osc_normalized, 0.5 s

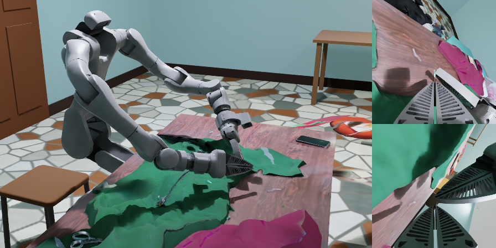R 718 -173 86, 76 61 -24, -17 53 83, 3. L 685 -148 83, 49 -67 -55, -16 -69 70, 0. Camera 1014 -1666 808, -32 88 -34, 94 34 0

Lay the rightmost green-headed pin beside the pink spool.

[0.001, -0.001, 0.003, -0.002, 0.007, 0.000, 0.76, -0.004, -0.011, 0.010, 0.000, -0.001, -0.001, 0.99]
